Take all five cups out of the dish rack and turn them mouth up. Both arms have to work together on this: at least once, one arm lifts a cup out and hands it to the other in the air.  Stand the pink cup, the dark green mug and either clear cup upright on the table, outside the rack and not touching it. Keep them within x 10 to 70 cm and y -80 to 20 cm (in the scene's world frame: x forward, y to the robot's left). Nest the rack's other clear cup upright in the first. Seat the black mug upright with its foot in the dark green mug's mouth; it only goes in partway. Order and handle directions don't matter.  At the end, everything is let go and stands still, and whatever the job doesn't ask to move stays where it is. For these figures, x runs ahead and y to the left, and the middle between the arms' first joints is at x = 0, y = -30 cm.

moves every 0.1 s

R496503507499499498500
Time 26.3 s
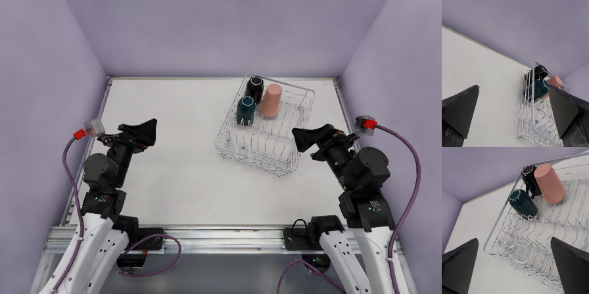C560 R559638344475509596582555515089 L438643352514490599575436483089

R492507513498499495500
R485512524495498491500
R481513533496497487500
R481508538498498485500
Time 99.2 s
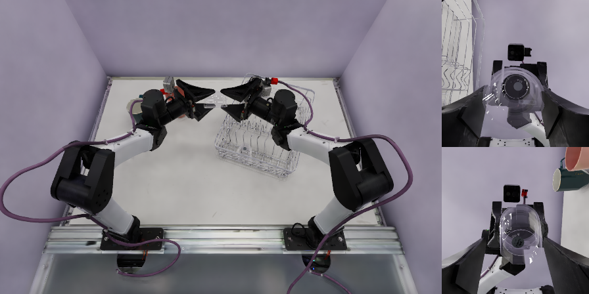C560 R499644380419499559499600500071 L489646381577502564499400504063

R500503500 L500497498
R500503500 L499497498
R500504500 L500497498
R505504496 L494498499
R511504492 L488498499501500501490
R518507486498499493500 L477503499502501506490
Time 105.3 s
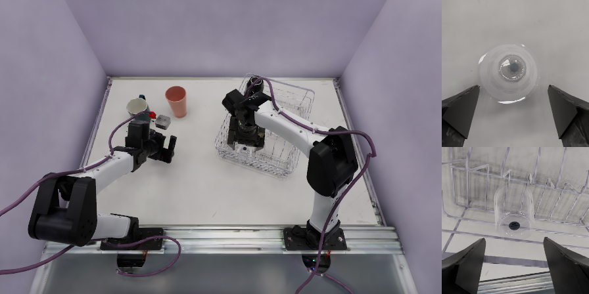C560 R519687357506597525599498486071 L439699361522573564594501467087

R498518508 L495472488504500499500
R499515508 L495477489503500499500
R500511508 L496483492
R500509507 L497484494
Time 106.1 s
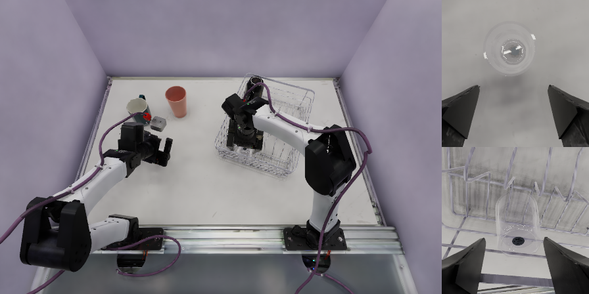C560 R518692358505596526599498486071 L437694355521574563594501467087

R501509505 L499481499505501498500
R501507505 L499484501504501498500
R501505505 L500487502503501498500
R501504504 L500487503504500498500
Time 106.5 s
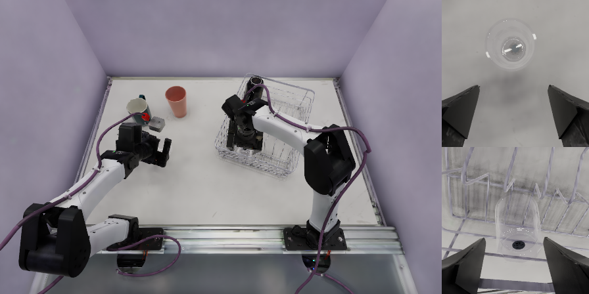C560 R518693358505596526599498486071 L437693354522574564594501467087

R501503504 L501486504504500498500
R501503504 L501485505505500498500
R501503504 L501486505504500498500
R501502502 L501488505504500498500
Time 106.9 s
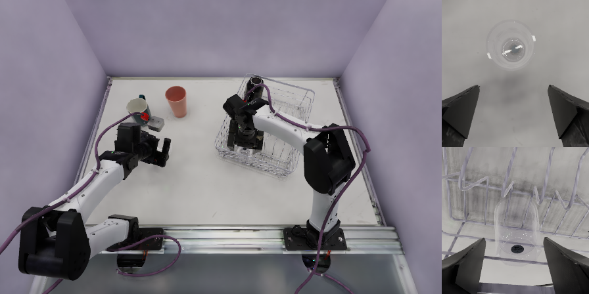C560 R519694359505597525599499486071 L437691354522573565594500467087

L501491504503500499500
L501493504
L501494504
L501495504
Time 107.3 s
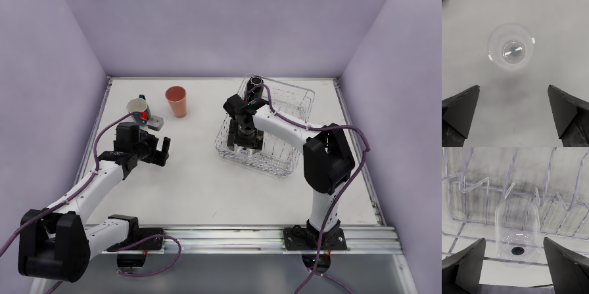C560 R519694359504597525599500486071 L437690354523572566594500467087

L500497503
L500499502
hold
hold
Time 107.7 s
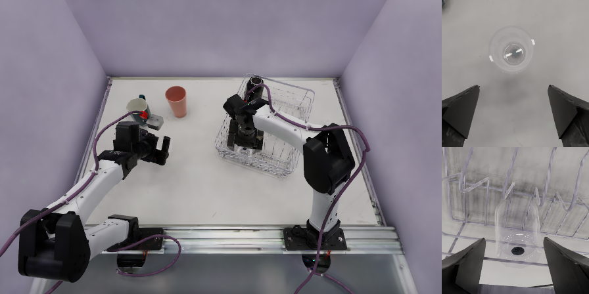C560 R519694359504597525599499486071 L437690355523571566594501467088

R500499500500500500460 L503498501499500497500
R500499500500500500460 L505495502498500495500
R500499500500500500460 L511489505496499488500
R500499500500500500460 L516486506494499482500
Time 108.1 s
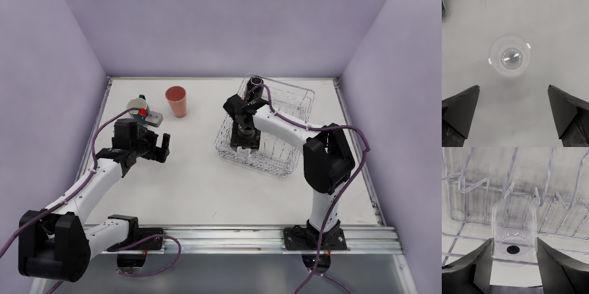C560 R519694359504597525599499486050 L438686357527569567594496466088

R500497500500500500460 L521485505490498477500
R500495501500500500460 L525486503488499474500
R500484502501500501490 L528486502486499472500
R500473504502500501490 L529485502486499471500
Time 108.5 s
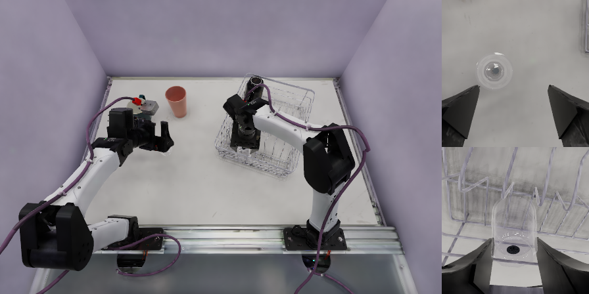C560 R519694359504597525599499486050 L444679360540565564591474469088

R500458506504500502490 L528486501486499472500
R499445508506500504490 L526486500487499473500
R500446507506500504490 L522489499488500477500
R503442504506500504490 L520490500489500478500
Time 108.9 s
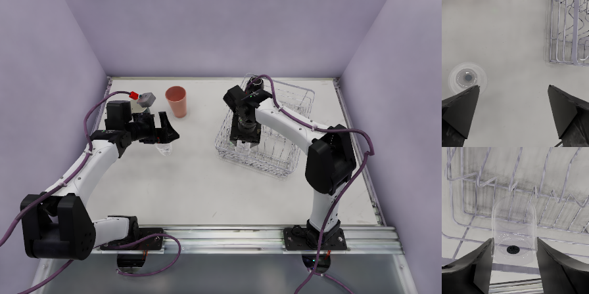C560 R518684361502596527599501486050 L450673362554559560583452473088

R504439503506500505490 L520489501490500479500
R504437502506500505490 L519488503490499479500
R502436503507500509490 L522483506491499477500
R500438502508500512490 L524478510491499474500
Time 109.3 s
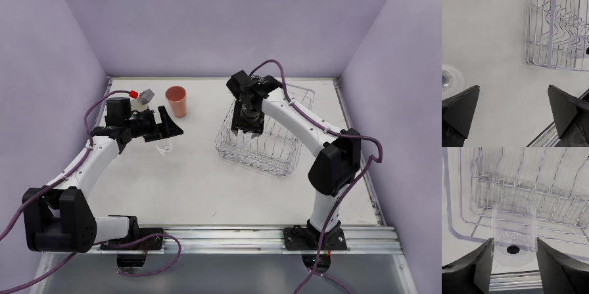C560 R518671363498595532599507486050 L455670363563553556573435479088

R497449503507500518490 L526475511491499472500
R493459505507500522490 L527472512491499470500
R488467508507500527490 L527471512491499470500
R483474511507499529490 L528469512491500469500
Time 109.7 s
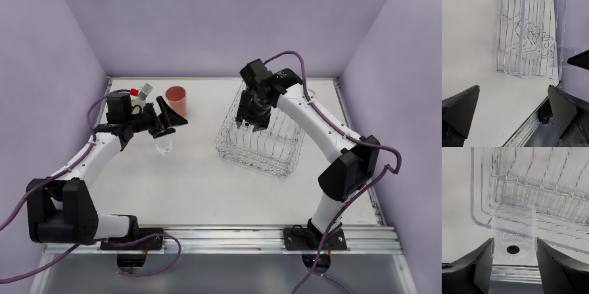C560 R518662364482592535596524484050 L461663366573540555555418487088

R478477512507499531490 L528470511491500469500
R475476515509499532490 L528471510491500469500
R473473516510499534490 L529473508491501470500
R473469517510500535490 L529476506490501470500
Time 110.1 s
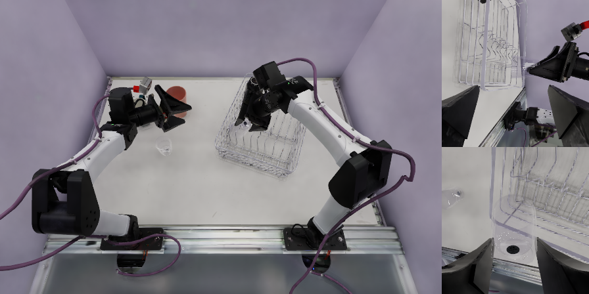C560 R515663366462585536588546484050 L468653371581522555531405492088

R473465518511500536490 L527480506489501471500
R472464519511500536490 L526481506489500472500
R473463518511500536490 L520484504491500477500
R473461518511500536490 L515488503493500482500
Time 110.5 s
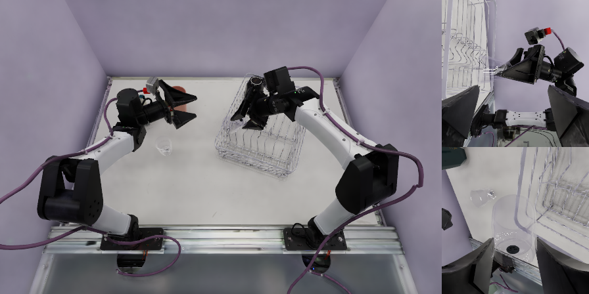C560 R511662370442571540572568484050 L475647373585506553507400500088

R474459518512499537490 L508494502495499488500
R475457517513499537490 L504501502496498493500
R475454516513499537490 L503508501497498496500
R476452516513499537490 L503512501496499498500
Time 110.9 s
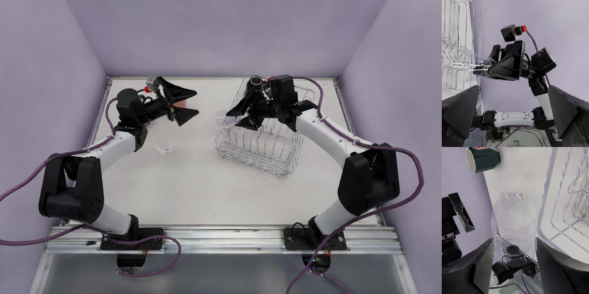C560 R506661373427552544551585484050 L476643373585500553500400500088

R478449515514499536490 L503514501496499499500
R481451514514499534490 L503515501496499499500
R485456512512498529490 L502514501496499500500
R486461511511498526490 L501509501
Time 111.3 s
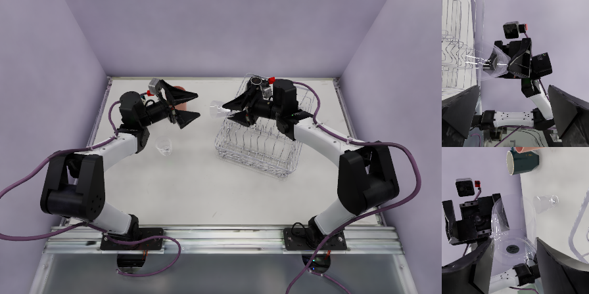C560 R502656376418531547529595489050 L477646373585501553499400503088

R488467510509498523490 L500502501
R490471508508498522490
R492474505507498518490
R493474503508498516490
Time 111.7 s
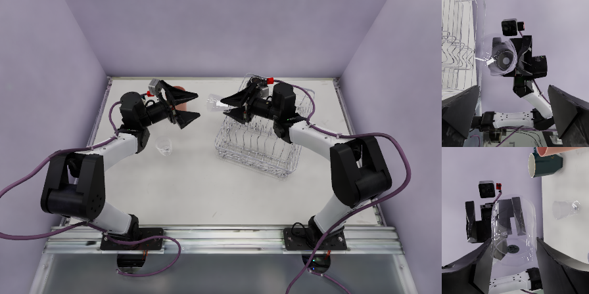C560 R499652379414514549512599492050 L477647374584501554499400504088

R494475502508498514490
R495478500507498512490
R496482499506498509490
R496485498504498506490
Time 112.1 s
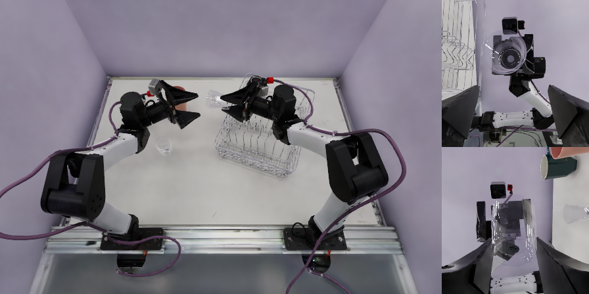C560 R498650380413507549504600494050 L477647374584501554499400504088

R497486497504498505490
R497487497504498504490
R497488498504498504490
R498492499503499502490
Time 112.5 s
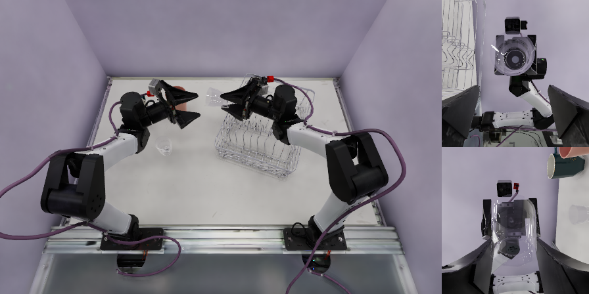C560 R498647380413503549501600497050 L477647374584501554499400504088

R499495500
R499498500
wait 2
L508499505
L516498510
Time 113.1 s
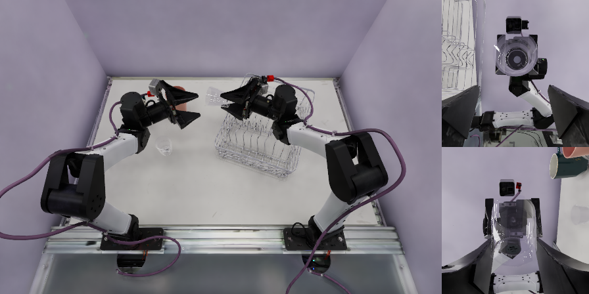C560 R498647380413502548500600498050 L478647373585501553499400504088

L524498515
L525497521
L521497523
L516497521501497500500
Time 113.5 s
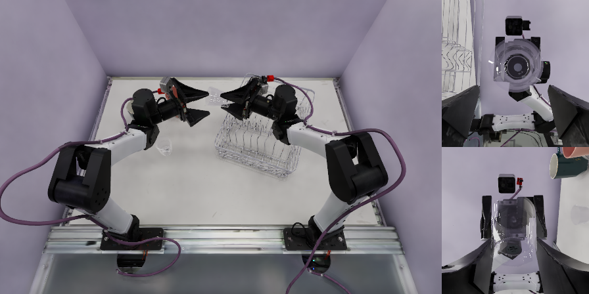C560 R498647380413502548500600498050 L485647376586501552499400504088

L513497519501497500500
L508497516
L507497515
L507497513
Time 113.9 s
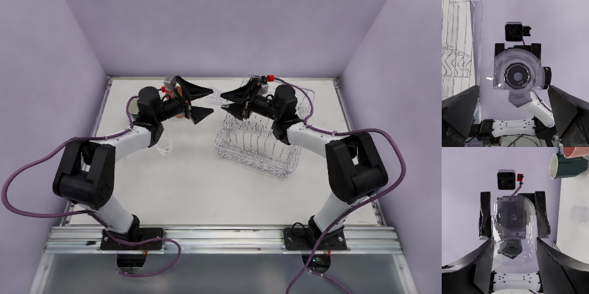C560 R498647380413502548500600498050 L488647379585501553499400504088

L508497513
L509497513
L509497513
L507498513
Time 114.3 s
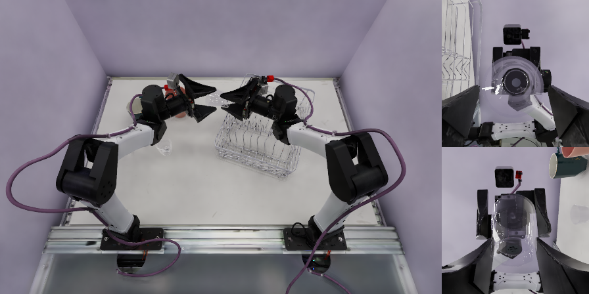C560 R498647380413502548501600497050 L491647381585501553499400503088

L504498510
L502499509
R500498500 L501499508
R500498500 L501499508
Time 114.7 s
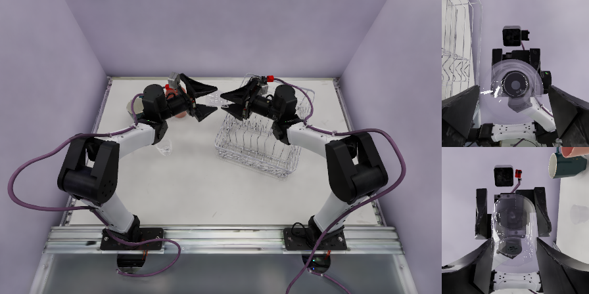C560 R498647380413502548501600497050 L491647381585501553499400503088

R500498500 L501499508
R500498500 L501499507
R500498500 L500500504
hold
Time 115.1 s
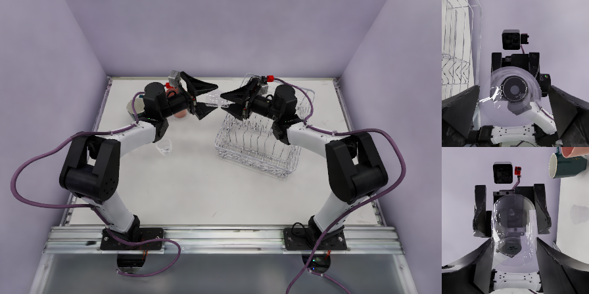C560 R498647380413502548501600497050 L492646383584501554499400503088

hold
hold
L500500500500500500460
L499499500500500500460
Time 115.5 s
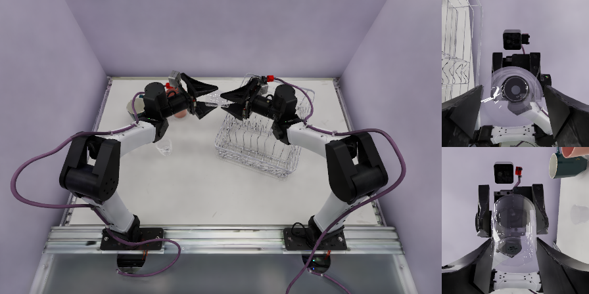C560 R498647380413502548501600497050 L492647383584502554499400504070

L500499500500500500460
L500499500500500500460
L500499500500500500460
L500499500500500500460
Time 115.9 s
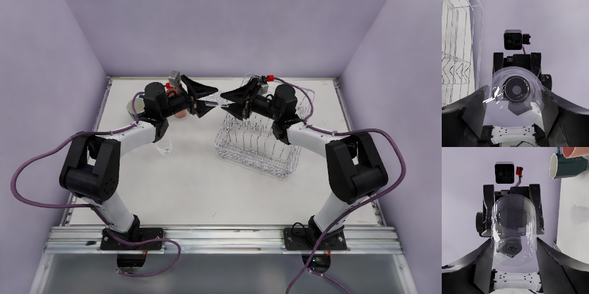C560 R498647380413502548501600497050 L492647383584502554500400504062

hold
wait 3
R500500500500500500539
R500500500500500500539
R500500500500500500537
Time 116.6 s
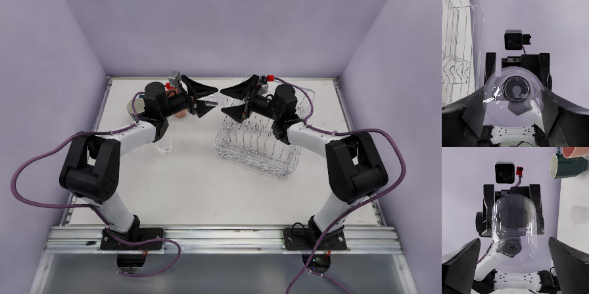C560 R498647380413502549501600497084 L492647383584502554500400505062

hold
L499498500
L500498499
L500498499
R506500497 L493498501
R511500495 L487499502502500500490
R520502495501501496500 L476502502504501505490
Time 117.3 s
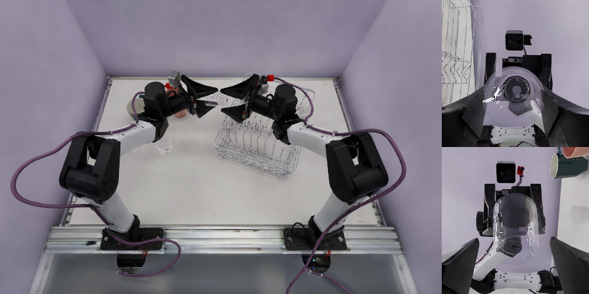C560 R498646380412501548500600498087 L491647384584503554500400505062

R527506495502501492500 L468505501506502510490
R531514504502503485500 L466510496509504516490
R528524512501505479500 L470510489512506521490
R522531518500505474500 L475508481514508524490
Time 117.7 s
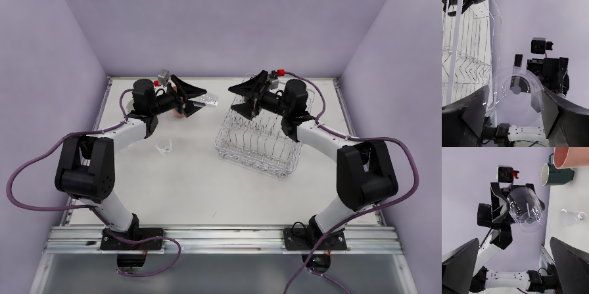C560 R506645382415508551512599504087 L481652386583512555514401500062

R519529522501505472500 L477506478515509526490
R520528525502506471500 L475508479515509527490
R523533528501508470500 L473513480514508527490
R524540529499509470500 L472517480513508527490
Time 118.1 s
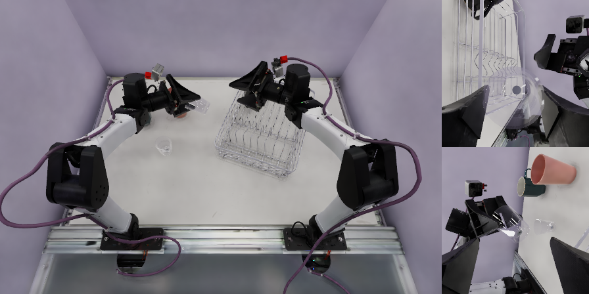C560 R509644388420522556535593513087 L473654383581525553537408486062

R525545530498510469500 L472519479512508527490
R526548530498510469500 L473517479513508528490
R527545529498510469500 L472515481514508528490
R527541529499509469500 L471515482514507528490
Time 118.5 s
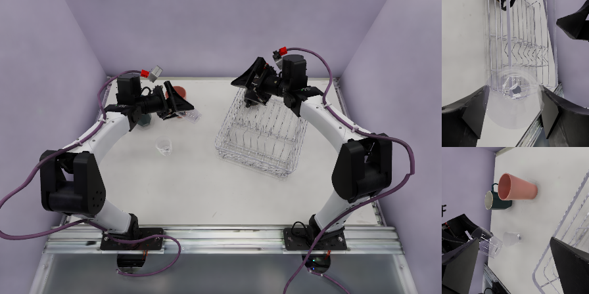C560 R514650397433538564558580513087 L467659379577539551557423473062

R526539529500509469500 L469515483514506528490
R526539528500509469500 L468516484513506528490
R526539527500509469500 L468515484513506528490
R526539526500509469500 L468515485514506528490
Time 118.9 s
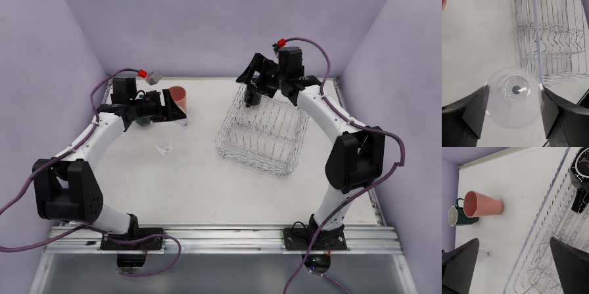C560 R521654406451550572578562511087 L459664375568551553573444461062

R523537525501508469500 L468515485514505528490
R522535525501508469500 L467516485513505528490
R522534526501508469500 L467521483512505528490
R523532526501509470500 L467525482510504528490
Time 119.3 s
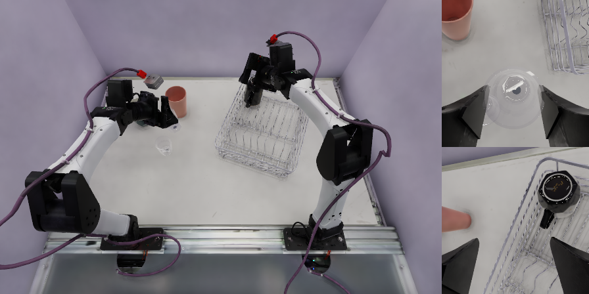C560 R525658413467555576590542509087 L452665374558557558581467451062

R523531523501508472500 L469526483508504526490
R520529517500507477500 L475521485506503521490
R518526514499506480500 L480520488505503516490
R516523512499506482500 L484520489503502512490
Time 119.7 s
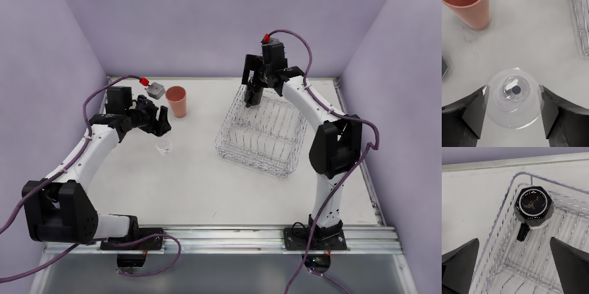C560 R530662420485558580598519505087 L445670371546564561584490447062

R513520512499505484500 L487520490503502509490
R511521509499505486500 L489516493503501507490
R509521507498504489500 L491510495504501506490
R508520505498504490500 L493508497504500504490
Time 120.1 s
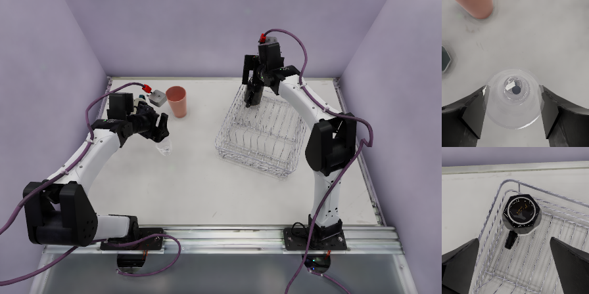C560 R532663423493557582600508503087 L442675369542567561584497445062

R507518506498504491500 L495508498504500503490
R507518506498504491500 L496511497503500502490
R505517505498503493500 L497509497
R504518502497503495500 L498506497
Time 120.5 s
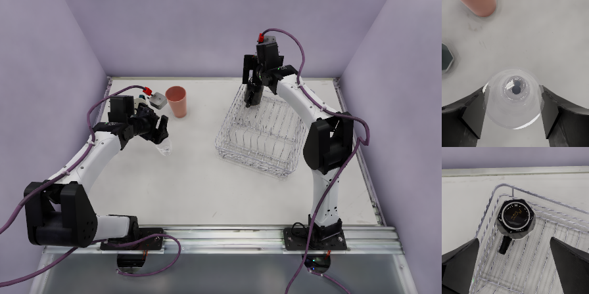C560 R533663424497556583600503501087 L442677369541567562584499446062

R503518501497502496500 L499503497
R502517500497502497500 L499503497
R502517500497502497500 L499504496
R501517500497502498500 L499503496
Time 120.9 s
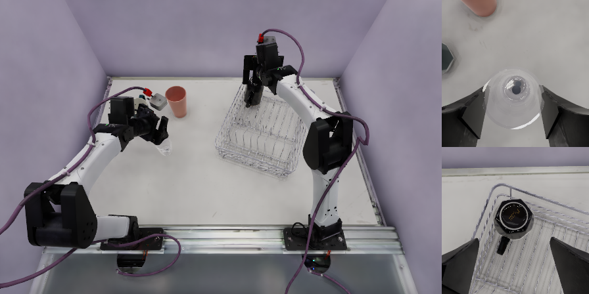C560 R533664425499556583600501500087 L442678368541567562584500445062

R501516500497502498500 L499501498
R500512500497501499500
R501506499
hold
